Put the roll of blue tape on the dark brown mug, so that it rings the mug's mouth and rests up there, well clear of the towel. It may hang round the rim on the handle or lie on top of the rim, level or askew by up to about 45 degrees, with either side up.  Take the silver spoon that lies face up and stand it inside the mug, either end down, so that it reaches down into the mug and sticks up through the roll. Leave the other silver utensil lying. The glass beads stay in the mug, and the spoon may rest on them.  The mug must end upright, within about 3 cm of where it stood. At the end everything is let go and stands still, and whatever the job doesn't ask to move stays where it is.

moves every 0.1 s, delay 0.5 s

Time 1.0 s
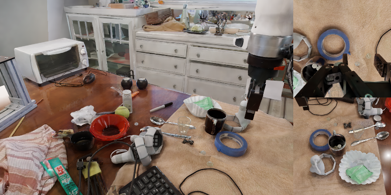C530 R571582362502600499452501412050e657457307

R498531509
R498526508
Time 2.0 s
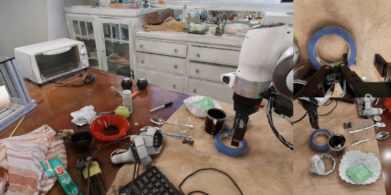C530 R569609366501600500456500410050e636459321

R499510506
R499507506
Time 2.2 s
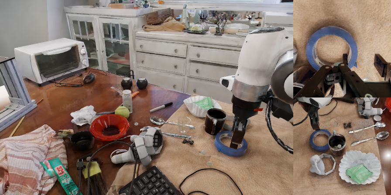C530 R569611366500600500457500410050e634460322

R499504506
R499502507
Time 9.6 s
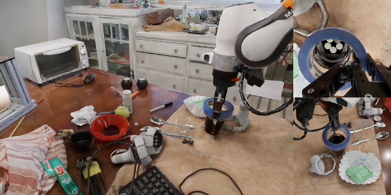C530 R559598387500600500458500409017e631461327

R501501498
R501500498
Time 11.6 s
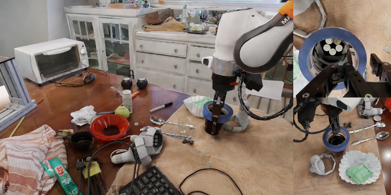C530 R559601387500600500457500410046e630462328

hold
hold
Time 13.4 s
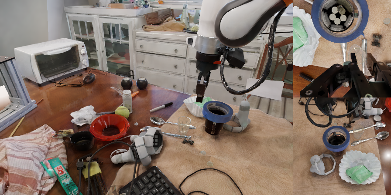C530 R543587398498600502463501407024e625464330

R481527514497497499500
R483526512497498499500
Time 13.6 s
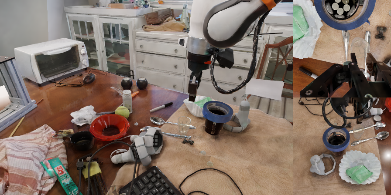C530 R537589402498600503465502407024e620467334

R484525511498498499500
R486523511498498499500
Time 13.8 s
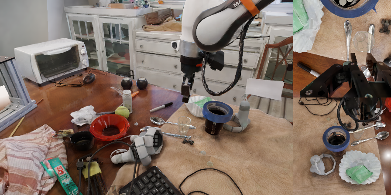C530 R533593404499600502466502406024e615470337

R488520509
R489518509
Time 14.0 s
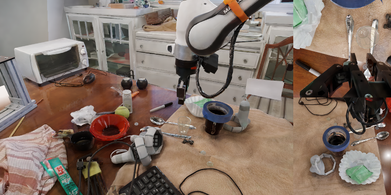C530 R530596406499600502466502406024e612472339

R489517508
R489517508
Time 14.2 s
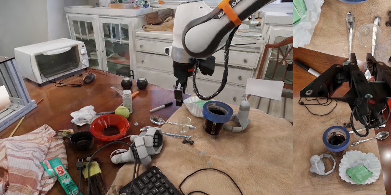C530 R529598407500600502466501406024e610474340

R489518508
R490518508
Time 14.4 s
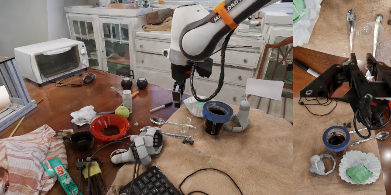C530 R528600407500600501466501406024e609475341

R491516507
R492513507
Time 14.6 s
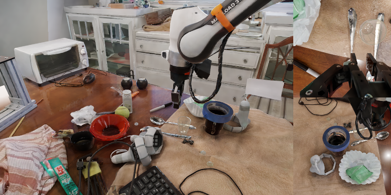C530 R527601408500600501466501406024e608476342

R493511506
R494510506
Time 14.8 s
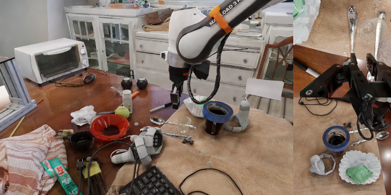C530 R527602408500600501466501406024e607477342

R495510505
R495510505
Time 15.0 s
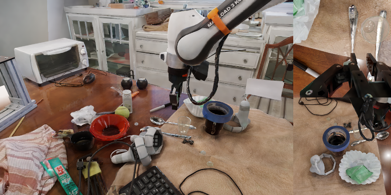C530 R526603409501600501466501406024e606478343

R496510504
R496507503
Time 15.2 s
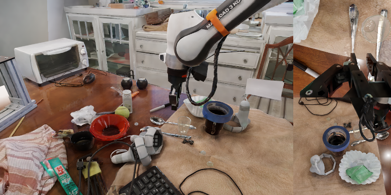C530 R526604409501600501466501406024e606478343

R497504502
hold
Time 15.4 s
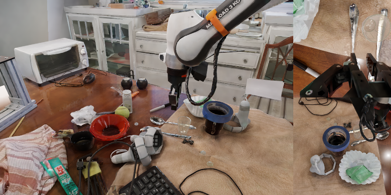C530 R526604409500600501466501406024e606479343

hold
R501498499
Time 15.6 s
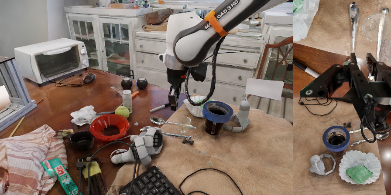C530 R525605410500600501467501406024e605480344

R502498498
R503498498
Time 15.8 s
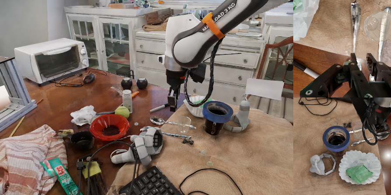C530 R524607410500600500468500405024e604481345

R503498498
R503498498
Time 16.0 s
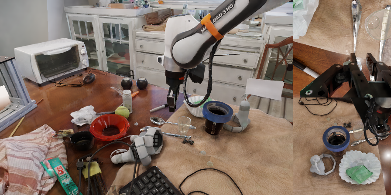C530 R524607411500600500468500405024e604481345

R503498498
R503498498
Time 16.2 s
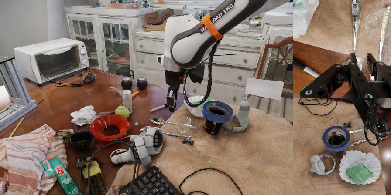C530 R524607410500600500468500405024e604481345

R503498498
R503513498
R502525499
R502526499
R499532501
R496533503
R495532504
R495525504
R495521504
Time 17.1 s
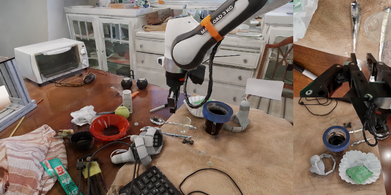C530 R525610409501600499468500405024e603482346

R495518504
R496517504
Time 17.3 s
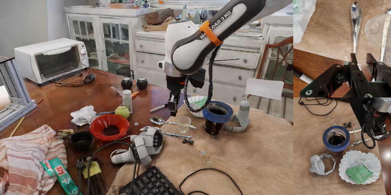C530 R526613409502600499468500405024e602483346

R496515504
R496515503
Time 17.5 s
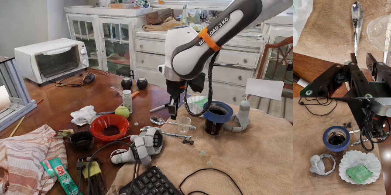C530 R526617409502600499468500405024e601485347

R496515503
R497516502
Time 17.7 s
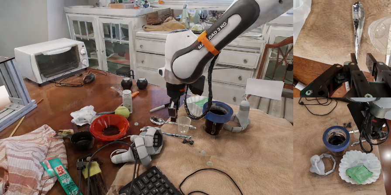C530 R526619409502600499468500405024e601486348

R497516502
R497514503
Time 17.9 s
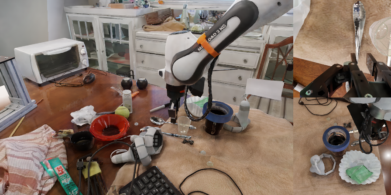C530 R526620409502600499467500405024e600486348

R497511503
R496508503
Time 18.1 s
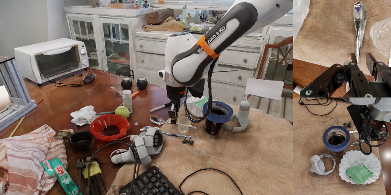C530 R526621409502600499467500405024e600487348

R496507503
R496507502
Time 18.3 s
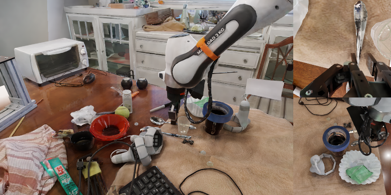C530 R527623409502600499467500405024e600488349

R496506502
R497506502
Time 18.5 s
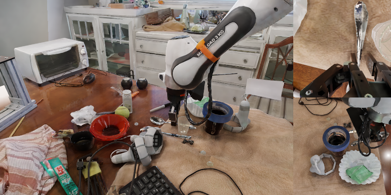C530 R527624409502600499467500405024e599488349

R498505501
R499503501
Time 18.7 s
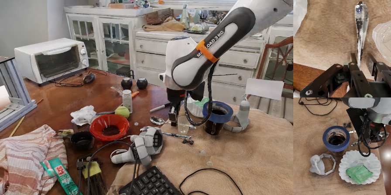C530 R527624409502600499467500405024e599488349

R500502501
R500502500
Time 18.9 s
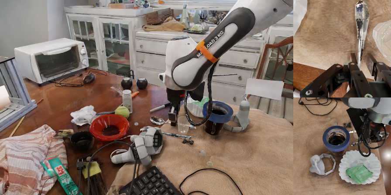C530 R526624409501600500468500405024e599488349

R500502500
R500502500
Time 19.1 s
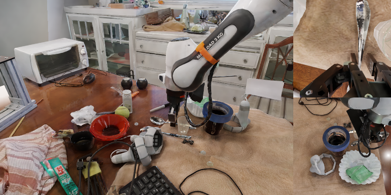C530 R526625410500600500468500405024e599489349

R500502500
R500502500
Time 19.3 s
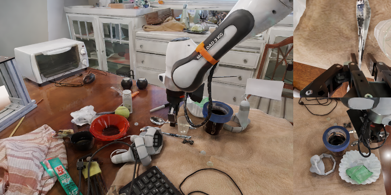C530 R526625410500600500468500405024e599489349

R500502500
R500502500
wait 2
R500502500500499500476
R500502500500499500476
R500502499500499500479
R500502498499500499490
R500502497499500499493
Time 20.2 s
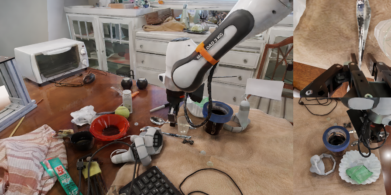C530 R526625410500600500468500405024e599489349

R500501497499500499493
R500501497499500499493
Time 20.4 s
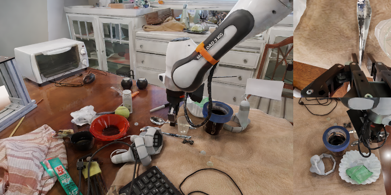C530 R526625410500600501468500405010e599489350

R500501497
R500501497
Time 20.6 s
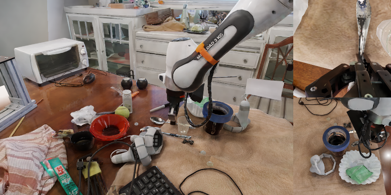C530 R526625411499600501468500405007e599489350

R500501497
R500501497
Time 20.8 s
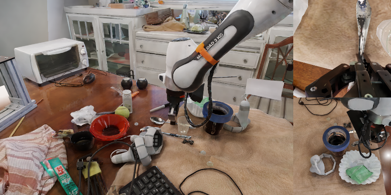C530 R526625410499600500468500405007e599489350

R494489503
R488477509
R485455513
R484434516
R488416514
R495429509
R502424504
R509422500500500497493
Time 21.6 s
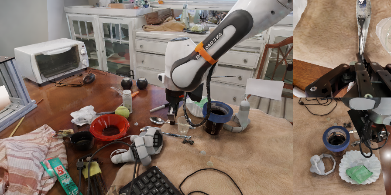C530 R524623411500600500469500405007e599489350

R514414498499500494493
R514429499500500495493
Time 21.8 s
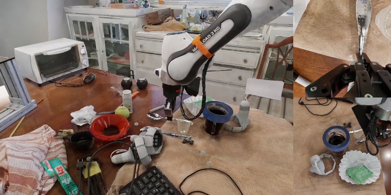C530 R521616414500600500469499405007e600488349

R523440497499500488493
R532453494497500481493
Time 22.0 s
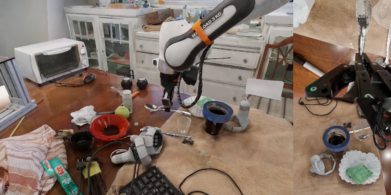C530 R519607415499600499469499405007e602485348

R538460494496500476493
R538461496497501473493
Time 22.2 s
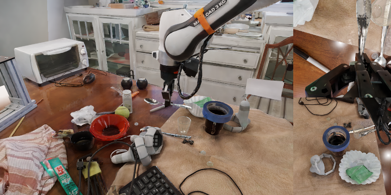C530 R520598414501600498469498405007e604482346

R537463498498501472493
R536464500498502472493
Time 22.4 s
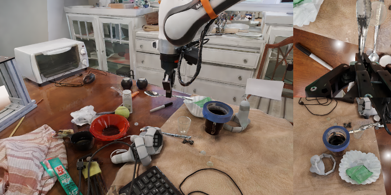C530 R521590413503600496469497405007e605480345

R535465501498502471493
R534465502499502471493
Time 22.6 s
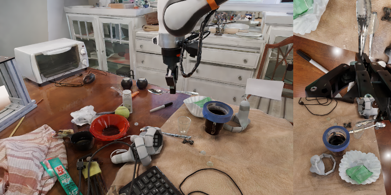C530 R527586410514599491470495405007e606480345

R534464502499501471493
R534464502500501471493
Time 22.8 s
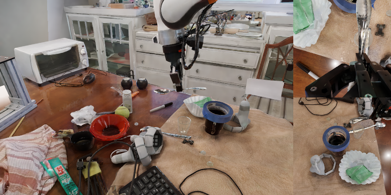C530 R532582407526596486471494405007e604481345

R535465501500501471493
R536467500499500471493
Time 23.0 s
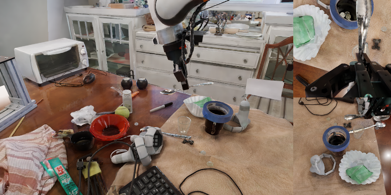C530 R538579405538591482471493405007e602484346

R539472499499500472493
R539477499499499474493
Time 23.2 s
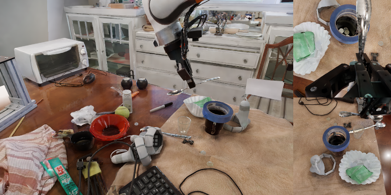C530 R543576403550584478470493405007e598488348

R531479501501499479493
R527480501502499482493
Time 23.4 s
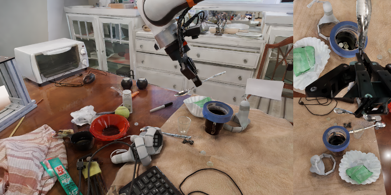C530 R548574401561575475469493405007e595492349

R524479502503499485493
R522479502503499487493
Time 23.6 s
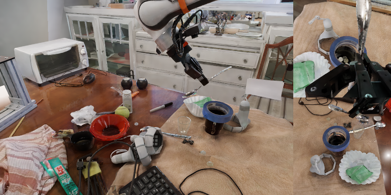C530 R554572400570566472468494405007e593497350

R521479502504499488493
R520479502504498489493
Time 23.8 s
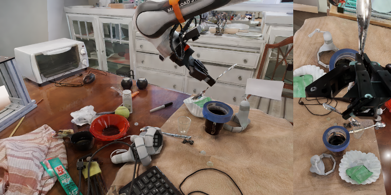C530 R559573398577557470468494405007e591500350

R516478503505498491493
R515478503505498492493
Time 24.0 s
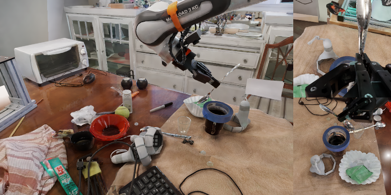C530 R562573397580551469468494406007e590502351

R515478503505499492493
R516478503504499492493
